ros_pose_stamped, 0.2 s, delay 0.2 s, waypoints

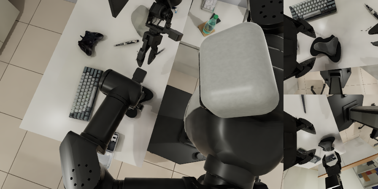R 330 -150 132, 0 71 -71, 39 65 65, 68. L 324 53 85, 0 -1 -100, -99 10 -1, 85. Camera 222 149 940, 8 -19 -98, -93 -38 0
right_pose: {position: {x: 0.3303, y: -0.1502, z: 0.1319}, orientation: {x: -0.185, y: -0.905, z: -0.375, w: 0.079}}
right_gripper: {position: 0.0680}
left_pose: {position: {x: 0.3238, y: 0.0529, z: 0.0847}, orientation: {x: 0.670, y: -0.742, z: 0.007, w: 0.004}}
left_gripper: {position: 0.0850}

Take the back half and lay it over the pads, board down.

right_pose: {position: {x: 0.3295, y: -0.1501, z: 0.1316}, orientation: {x: -0.186, y: -0.904, z: -0.378, w: 0.078}}
right_gripper: {position: 0.0682}
left_pose: {position: {x: 0.3259, y: 0.1063, z: 0.1258}, orientation: {x: 0.670, y: -0.742, z: 0.010, w: 0.005}}
left_gripper: {position: 0.0848}
